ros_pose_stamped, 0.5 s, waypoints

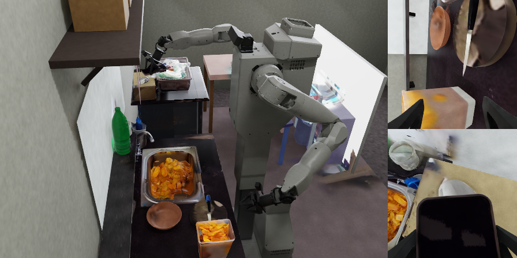R 599 -490 474, 54 21 -82, 35 -94 -1, 77. L 151 456 168, 87 -18 -46, -48 -10 -87, 63. Camera 509 1586 1419, -8 -82 -56, -100 10 0
right_pose: {position: {x: 0.5987, y: -0.4896, z: 0.4739}, orientation: {x: -0.938, y: -0.169, z: -0.297, w: 0.056}}
right_gripper: {position: 0.0765}
left_pose: {position: {x: 0.1507, y: 0.4556, z: 0.1683}, orientation: {x: -0.604, y: 0.606, z: -0.431, w: 0.287}}
left_gripper: {position: 0.0632}

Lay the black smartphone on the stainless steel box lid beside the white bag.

right_pose: {position: {x: 0.6852, y: -0.5633, z: 0.4696}, orientation: {x: -0.940, y: -0.153, z: -0.302, w: 0.052}}
right_gripper: {position: 0.0359}
left_pose: {position: {x: 0.1509, y: 0.4557, z: 0.1685}, orientation: {x: -0.604, y: 0.605, z: -0.431, w: 0.288}}
left_gripper: {position: 0.0627}
